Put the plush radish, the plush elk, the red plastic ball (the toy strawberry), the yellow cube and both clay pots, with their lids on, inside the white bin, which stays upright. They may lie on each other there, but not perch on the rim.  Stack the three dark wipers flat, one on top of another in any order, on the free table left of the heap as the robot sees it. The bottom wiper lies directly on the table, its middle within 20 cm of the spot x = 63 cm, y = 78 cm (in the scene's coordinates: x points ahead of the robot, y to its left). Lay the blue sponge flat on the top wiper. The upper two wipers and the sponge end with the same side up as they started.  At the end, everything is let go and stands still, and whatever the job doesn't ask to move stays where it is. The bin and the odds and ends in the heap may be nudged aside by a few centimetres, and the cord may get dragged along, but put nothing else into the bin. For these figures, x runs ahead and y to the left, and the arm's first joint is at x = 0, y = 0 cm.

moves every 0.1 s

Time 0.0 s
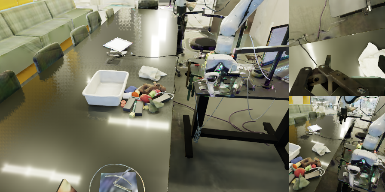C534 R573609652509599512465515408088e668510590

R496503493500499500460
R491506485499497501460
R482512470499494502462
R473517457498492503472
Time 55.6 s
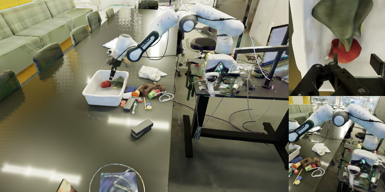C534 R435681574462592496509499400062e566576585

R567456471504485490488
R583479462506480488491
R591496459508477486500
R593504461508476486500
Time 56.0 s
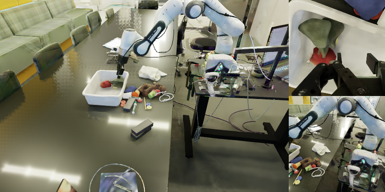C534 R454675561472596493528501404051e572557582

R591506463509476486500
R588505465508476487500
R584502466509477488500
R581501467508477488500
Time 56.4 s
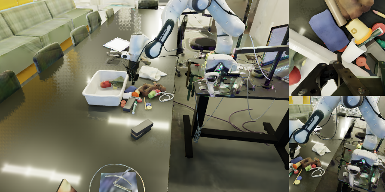C534 R479679546487599493551501414051e578547578

R578501468508477488500
R566504474508479490500
R554506480507482492500
R534510491506488495500
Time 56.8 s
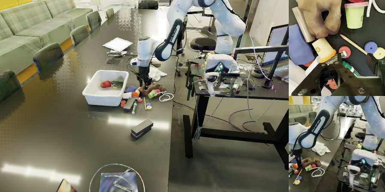C534 R499682536498600496566498425051e582542575

R519512499505494498500
R506508506504497500500
R498504508503499501500
R493501508503499502500
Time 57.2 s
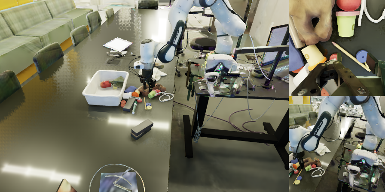C534 R506685534502600498570497429051e583542574

R491499507502500502500
R491499507502500502500
R491499507502500502500
R491499506
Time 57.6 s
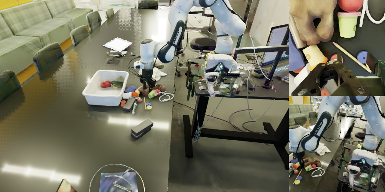C534 R505685535502600499571498430051e583542574

R492499504
R493499501
R495500499
R497501499
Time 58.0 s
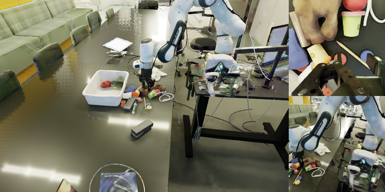C534 R504684536500600500571500429051e583542574

R499502499
R500502499
R500502499
R500502499
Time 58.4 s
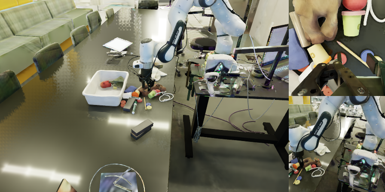C534 R504685536500600500570500429051e583542574

R500502499
hold
hold
hold
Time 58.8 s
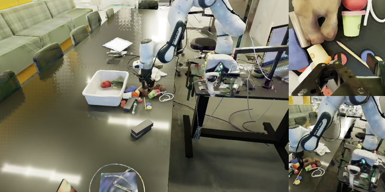C534 R503685536500600500570500429051e582542574

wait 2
R501506499500498500500
R503513499500496500500
R503525498500495500500
R503535497500495500500
R502539497499496500500
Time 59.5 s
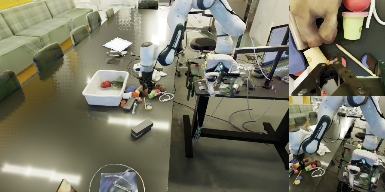C534 R505692536500600501572500431051e580546573

R500540497499497500500
R498533498
R497527498
R496521499
